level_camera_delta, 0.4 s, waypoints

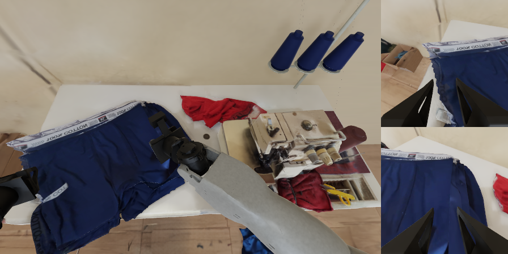R -72 514 265, -50 64 59, 77 1 64, 48. L -423 492 132, -28 61 74, 93 0 36, 47. Base. Camera 573, 5 85 52, 100 -6 0

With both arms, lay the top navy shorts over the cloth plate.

R502500505500492501499 L505512498499498499500 B500500500
